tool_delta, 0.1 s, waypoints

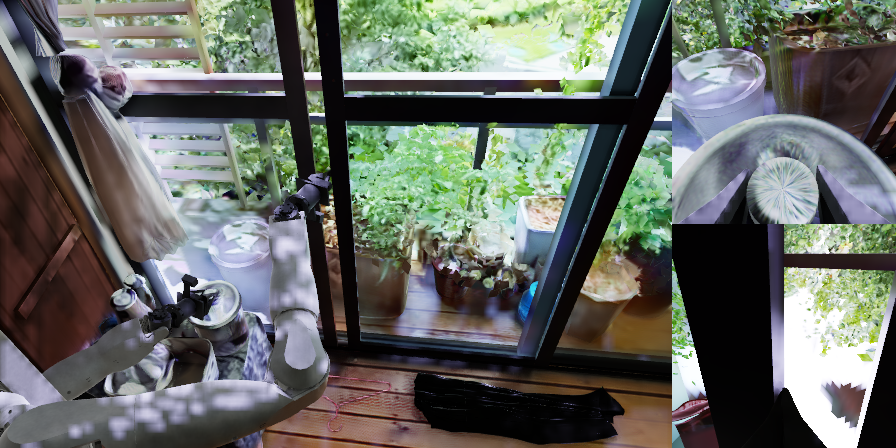R -80 804 1089, 50 1 86, -86 -1 50, 0. L -498 1166 973, 42 39 82, 89 0 -45, 40. Camera 1713, -5 67 74, 100 7 0

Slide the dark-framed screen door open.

R499455517502499499500 L481501508499501501460
